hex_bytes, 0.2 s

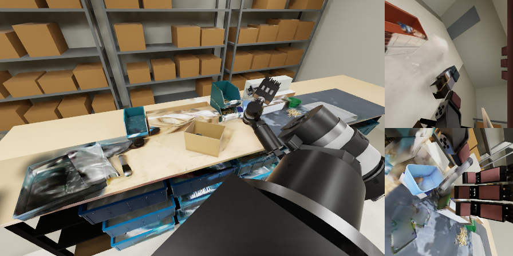R 439 460 999, -31 -16 94, 92 21 34, 13, tips -20 93 160, -27 118 147, -39 122 109, -37 142 85. L -593 594 -138, -65 34 68, 76 32 57, 122, tips -34 -91 164, 70 -223 214, 65 -250 189, 62 -267 155. Base. Head -44 38. Camera 655, 0 61 79, 100 -1 0

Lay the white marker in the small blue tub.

800807821806819801E61800800800800800800800800800800800800800800800800800800000800800800800800800800800800800800800800800800800800
